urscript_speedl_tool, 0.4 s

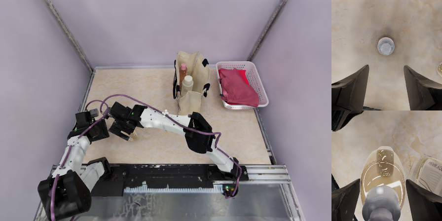R -225 742 314, -51 84 19, 36 1 93, 76. L -383 799 309, -14 86 49, 96 0 27, 56. Camera 854, -3 86 50, 100 3 0

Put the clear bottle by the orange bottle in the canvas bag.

speedl(in_tool([-0.003, 0.001, 0.000, 0.00, 0.01, 0.00]), a=5) # right
rq_move(44) # right
speedl(in_tool([0.001, 0.001, 0.001, 0.01, 0.00, 0.00]), a=5) # left
rq_move(98) # left
